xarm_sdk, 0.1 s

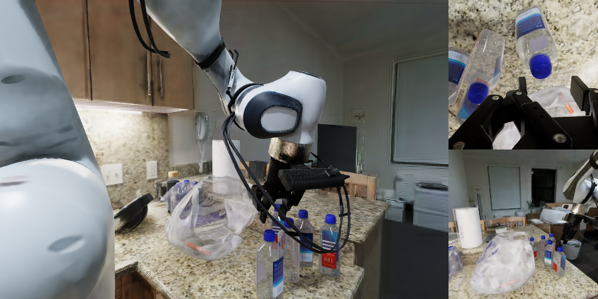R 443 -46 225, 19 28 -94, -82 57 1, 53. Camera -67 -265 435, 81 59 -7, 59 -81 -1
arm.set_servo_cartesian([443.2, -46.3, 225.5, 179.6, 19.8, -124.7])
arm.set_gripper_position(507)

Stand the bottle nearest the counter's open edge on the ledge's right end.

arm.set_servo_cartesian([449.6, -38.1, 195.4, 179.8, 19.6, -124.8])
arm.set_gripper_position(504)
